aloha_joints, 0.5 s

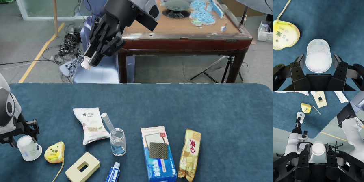R joints 41 2 -22 -100 42 92 30, 452 87 460, -33 58 -74, -87 -50 0, 27. L joints 13 11 5 -141 -2 152 135, 456 402 84, -1 0 -100, -34 94 1, 60. Camera 9 -23 747, 73 0 -68, 0 -100 -1
[0.220, 0.191, 0.091, -2.463, -0.030, 2.651, 2.348, 0.71, 0.711, 0.027, -0.380, -1.749, 0.727, 1.598, 0.520, 0.32]

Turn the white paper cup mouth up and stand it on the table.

[0.223, 0.235, 0.087, -2.459, -0.042, 2.693, 2.359, 0.70, 0.711, 0.027, -0.380, -1.749, 0.727, 1.598, 0.520, 0.00]
